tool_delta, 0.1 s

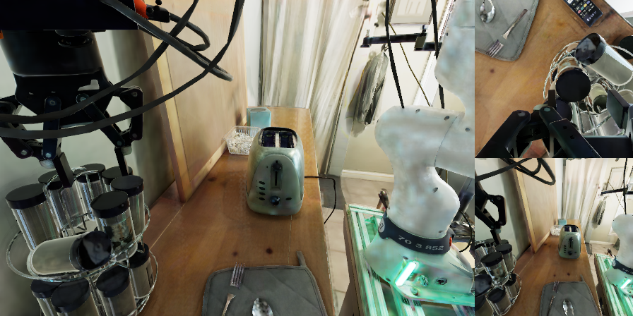R -174 133 246, 1 100 0, -92 1 -40, 56. Camera 416, -1 43 90, 100 2 0

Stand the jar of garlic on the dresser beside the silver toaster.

R498498510501500500499
